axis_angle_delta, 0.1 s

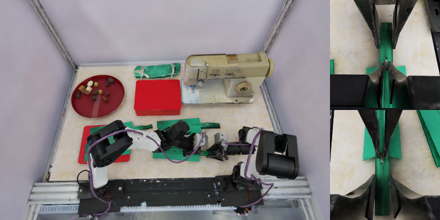R 136 -194 31, 11 92 -37, 99 -13 -3, 25. L 142 -150 44, -13 -86 -49, -99 14 2, 8. Camera -168 6 954, 51 0 -86, -4 -100 -2

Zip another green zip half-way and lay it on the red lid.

right position: 0.3 -0.6 0.4; rotation: -0.92 -0.39 -0.02 2.2; gripper: 0.0
left position: 0.8 4.9 0.4; rotation: 0.95 -0.26 -0.15 1.3; gripper: 0.0
